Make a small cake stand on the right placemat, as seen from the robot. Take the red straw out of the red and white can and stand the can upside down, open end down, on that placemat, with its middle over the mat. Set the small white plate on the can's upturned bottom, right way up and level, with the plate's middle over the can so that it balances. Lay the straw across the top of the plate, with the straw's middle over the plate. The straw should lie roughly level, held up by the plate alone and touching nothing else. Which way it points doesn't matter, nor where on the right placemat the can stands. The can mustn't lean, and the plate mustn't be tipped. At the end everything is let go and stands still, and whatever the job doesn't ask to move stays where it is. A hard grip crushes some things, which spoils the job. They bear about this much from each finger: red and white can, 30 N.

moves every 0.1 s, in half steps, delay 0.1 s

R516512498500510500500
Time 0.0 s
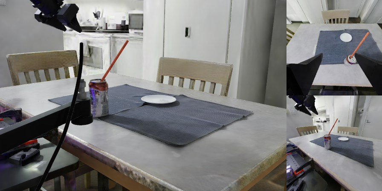C515 R444510500551567554572501430087

R557542487500532502500
R595574469500556500500
R609590450502570498500
R594584445502568496500
R558556459502546496500
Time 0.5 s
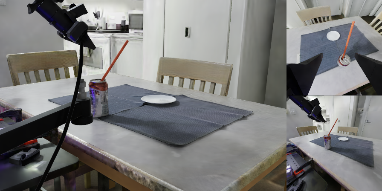C515 R461525493568567530540500408087

R524522480502520496500
R504502498
R500498502
hold
hold
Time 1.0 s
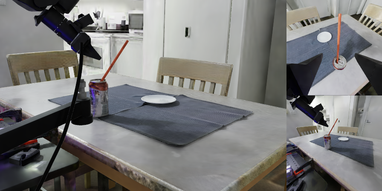C515 R466530489573565520527500404087

hold
R524516506
R567552514
R577564513
R543538508
R512508503
hold
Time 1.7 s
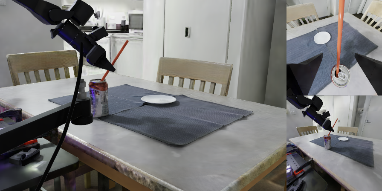C515 R477539491573565520527500404087

hold
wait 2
R500500500500500498494
R500500500500498498494
R500500498500500500488
R500500500500500500488
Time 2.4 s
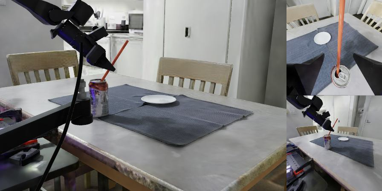C515 R477539491574565521527501404077

R500500500500500500488
R500500500500500500488
R500502500500500500488
R500500500500500500488
R500502500500500500494
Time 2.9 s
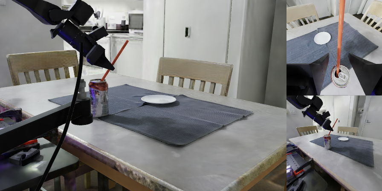C515 R477539491573565521527501404049

R500500500500500500488
R500502500500500500488
R500500500500500500488
R498500498500500500488
R500498500500500500488
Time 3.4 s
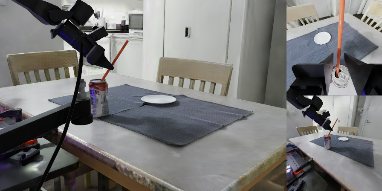C515 R477539491573565521527501404023

R500500502500500500490
R500498502500500500494
R500500500500500500493
R500498500500500500495
R500502500500500500495
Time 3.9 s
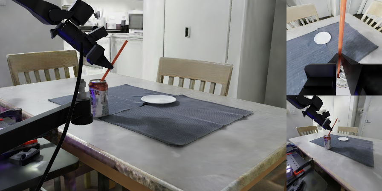C515 R477539491573565521527501404006

R500500500500500500495
R506490499500500500504
R512480503
R516474504
R516472504
R514476505
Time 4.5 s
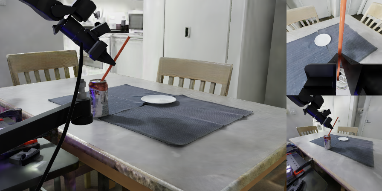C515 R479535492574564521527501404006

R514474505
R514476505
R514474503
R514474503
R516474504
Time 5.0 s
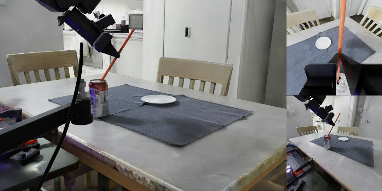C515 R483529493573565521527501404006

R516476506
R514474505
R514474503
R514474503
R510474503
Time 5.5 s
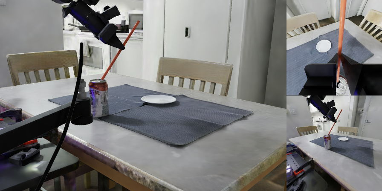C515 R487523494573565521527501404006

R506472503
R506472501
R506472501
R504476502
R504476502
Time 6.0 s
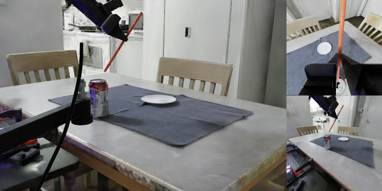C515 R489516494573565521527501404006

R504476502
R504472502
R504472502
R504478500
R502488500
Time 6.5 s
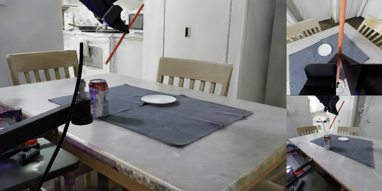C515 R490510495573565521527501404006

hold
hold
hold
R507518493496500504500
R530566465484502519500
R549628424470502539500
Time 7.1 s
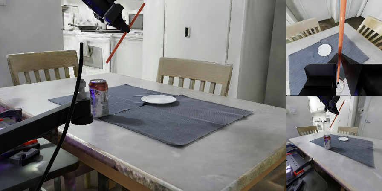C515 R491511494572567519527499404006

R555678387462502559500
R540704359463500573500
R513708341472500580500
R483696342484500581500
R461664358495502572500
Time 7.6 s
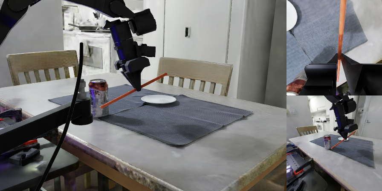C515 R497556461524597497530490405006

R456622393503502557500
R468572439505502535500
R486526477503500514500
R498504498
hold
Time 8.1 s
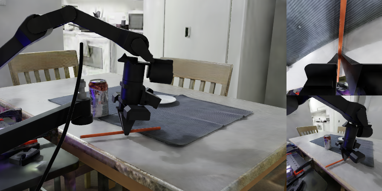C515 R489577442489599498530502405006

hold
hold
hold
R500500500500500500540
R500500500500500500540
R500498500500500500540
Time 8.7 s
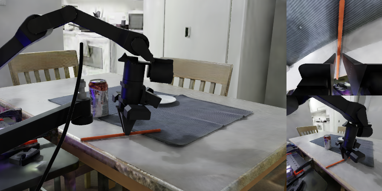C515 R489577442489599498530502405027

R500496500502500500540
R498486498500500500532
R500476502500500500517
R498470500
R498468500
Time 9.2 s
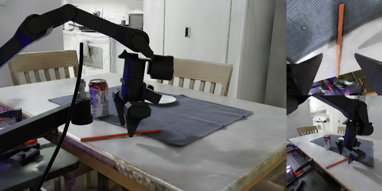C515 R490574442489599499530502405086

R498482498502464500500
R500492500504426500500
R500500500506406503500
R500500500506408503500
R500498500506408503500
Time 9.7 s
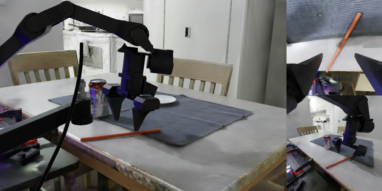C515 R490571442489599499571507430086

R500500500506408503500
R500500500504446502500
R500500498502482500500
hold
hold
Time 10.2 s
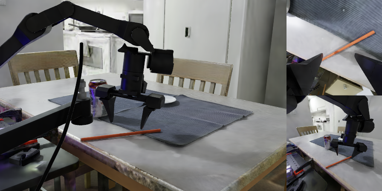C515 R491571442488599499595511470086

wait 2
R500500502
R501496506500494496500
R505490511501486492500
R504484518501476488500
R504478524502470482500
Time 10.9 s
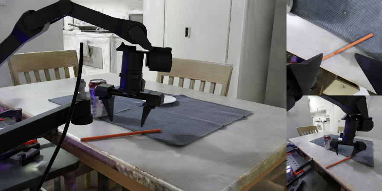C515 R491570444492600499597508477086

R503476528502464480500
R503472532500460476500
R499470536499454474500
R494466542497450470500
R490462543495446467500
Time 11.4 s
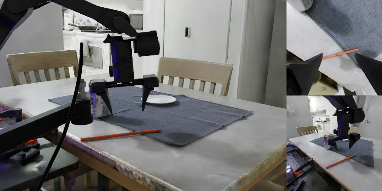C515 R492563452511599501599488511086

R486460545493442463500
R478460544492440463500
R472460543490440461500
R466460545486440458500
R460464540484440456500
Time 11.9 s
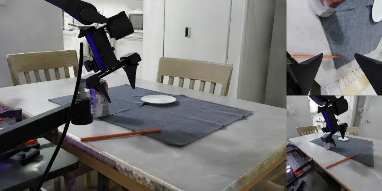C515 R487553463540591510572462558086

R454464538482442454500
R448466537481444452500
R445472533479448452500
R443474531479452452500
R441476524477456452500
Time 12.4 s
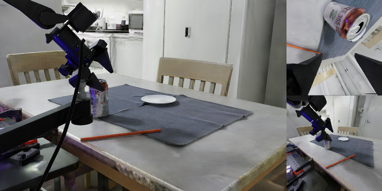C515 R475544473565572525517455588086

R440480520477458452500
R440486514478464454500
R443490513480468456500
R447492511480472458500
R453492508482476462500
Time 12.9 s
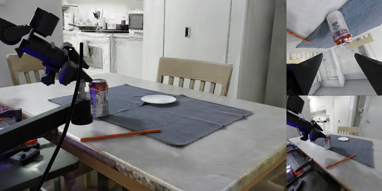C515 R460540478578548539470474592086

R457498504485480466500
R464498503487484471500
R470498503490488477500
R478498502494492483500
R486500501497496490500
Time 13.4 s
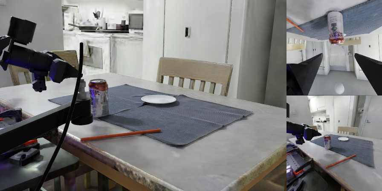C515 R451539480582532548451494587086

R494502499
hold
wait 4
R502500500
R508502505
R517504510
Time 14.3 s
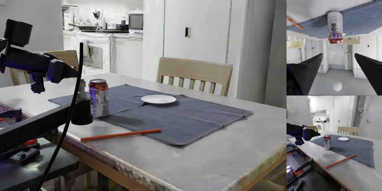C515 R450539480582530548450496587086

R525502512502500496500
R531506515
R534512517503500494500
R536518522
R538522522503500494500
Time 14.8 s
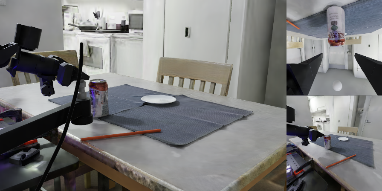C515 R456541483583528548450496587086

R538526520
R536532518503502494500
R533536515503500494500
R527538513503500494500
R523538512503500494500
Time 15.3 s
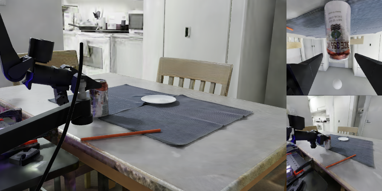C515 R465549487584524549451497587086

R517538510
R512534505502500496500
R510528503
R506520503
R504512500500500498500
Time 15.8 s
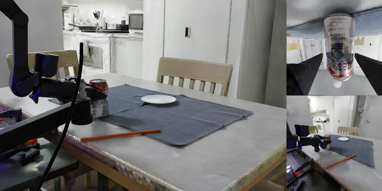C515 R468558489585520549451497587086

R502506500
hold
hold
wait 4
R500498502500500500495
R500500502500500500495
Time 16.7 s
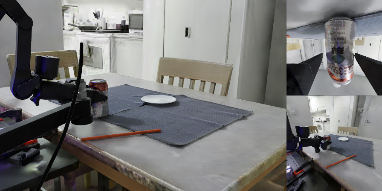C515 R468559489585520549451497587084

R500500498500502500495
R500500500500500500495
R500500500500500500495
R500502500500500500495
R500500500500500500495
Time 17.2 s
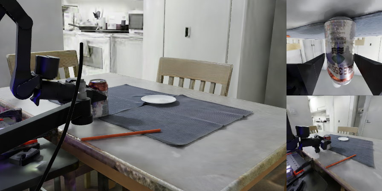C515 R468559489585520549451497587072

R500500498500500500495
R500500500500500500495
R500502500500500500495
R500500500500500500495
R500500500500500500495
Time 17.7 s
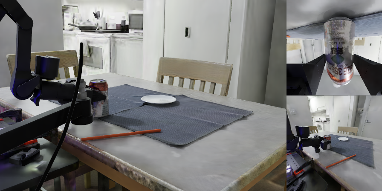C515 R468559489585520549451497587064

R500500502500500500495
R500488500500500500507
R498474500
R498470500
R500472500
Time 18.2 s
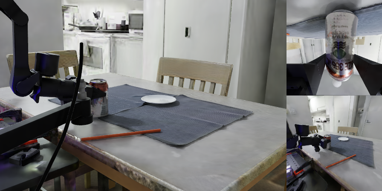C515 R468556489585520549451497587063

R500472500
R500468500
R500468500
R500480500
R500494500540506522500
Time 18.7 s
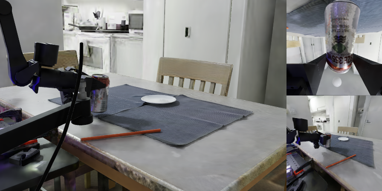C515 R468549489585520549451497587063

R500496500578514544500
R500500500597516556500
R500500500597516556500
R500502500597516556500
R500500498597516556500
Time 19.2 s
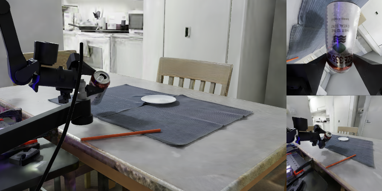C515 R469548488585520549478429567063

R500502500595514555500
R500500498595516555500
R500500500597516556500
R502500500597516554500
R500498500595516553500
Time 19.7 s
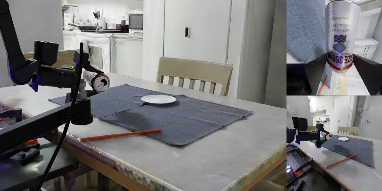C515 R469549487584520550528405490063

R500500500595516555500
R502498500597516556500
R502500500597516556500
R500500500597514554500
R500500500595514553500
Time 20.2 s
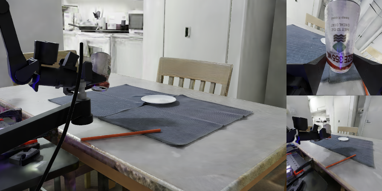C515 R469550487584519550554465423063

R500500500557510534500
R500500500519504512500
hold
hold
hold
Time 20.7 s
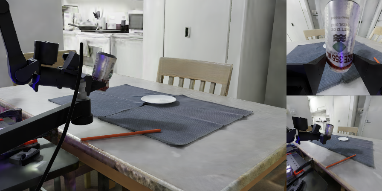C515 R469550487585518550550503414063

hold
R508500503
R528502505500502500500
R558502508498506500500
R584506508498508500500
R604514506498510498500
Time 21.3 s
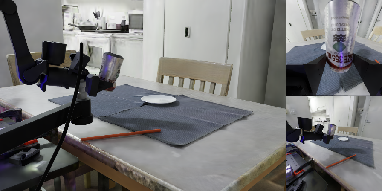C515 R477551488586518548548503413063

R616522501498512498500
R623530498496512500500
R622536490496512500500
R614542483496512500500
R602542480498510498500
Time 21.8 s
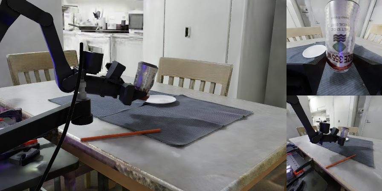C515 R505559487590519539539501408063

R584540480498510500500
R562534484498508500500
R537522488
R517506494
R504502498
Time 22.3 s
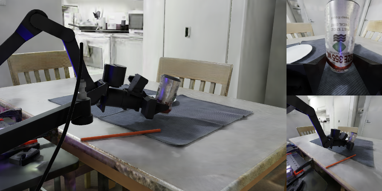C515 R521568483592520533533500406063

R500498500
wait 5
R500506500
R500514502
R502514500
R500512500
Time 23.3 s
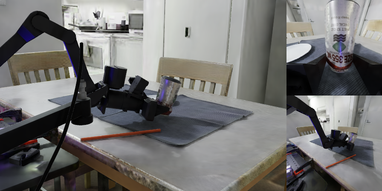C515 R521569483592520533533500406063

R500510500
R502510498
R502510500
R500508500
R500510500
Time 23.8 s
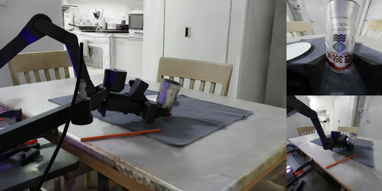C515 R522571484593519533534500406063

R498508498498502504500
R494512499497500508500
R492510499497500508500
R492516495497500508500
R492516495497500508500
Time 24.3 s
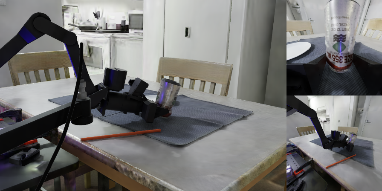C515 R521571484592521532533499406063

R494516497499500508500
R492518497497500508500
R492518497497500510500
R492518497497500508500
R494514497
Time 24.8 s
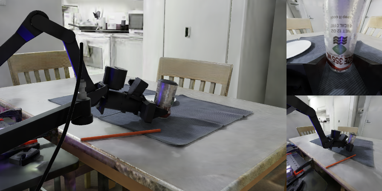C515 R520572483591525532533499406063

R494512497
R496512500
R498512500
R498512498
R498508498
R498508498
R498508500
R498510500
R498508498
R498508500
R498506498
R498506500
R498506500
R500506498
R498506500
R498506500
R498508500
R500504498
R498506500
R498504500
hold
R498506500
hold
R500504500
hold
R498504500
hold
R500502500500500502523
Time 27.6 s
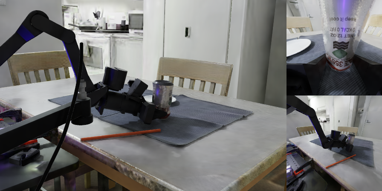C515 R520573483591526532533499406063

R500500500500500502523
R500496502500500500513
R504484500
R502492500
R502496502
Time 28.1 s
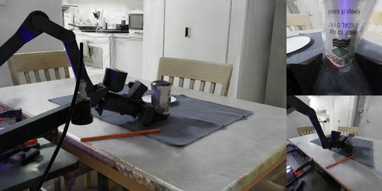C515 R519575483590529532533499406087

hold
hold
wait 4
R496496498
R484486494496498504500
R469476489489498509500
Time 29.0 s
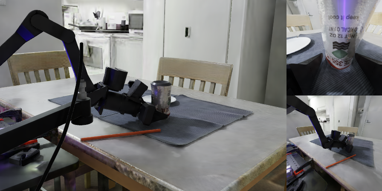C515 R518574483590529532533499406087

R453466483485498515500
R438464480482496516500
R422466474480496518500
R410470471480494518500
R405476469480494518500
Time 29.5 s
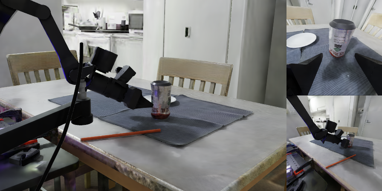C515 R504564478585544530537491408087

R407484469482494518500
R416494472485494515500
R434498480489496511500
R457500486493498507500
R482502494
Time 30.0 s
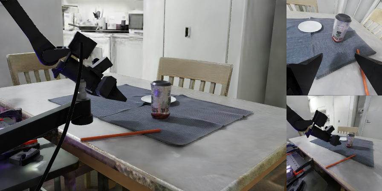C515 R484560471577557527543484411086

R496504498
hold
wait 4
R500500502498498500500
R505500509492494499500
R514498517484488498500
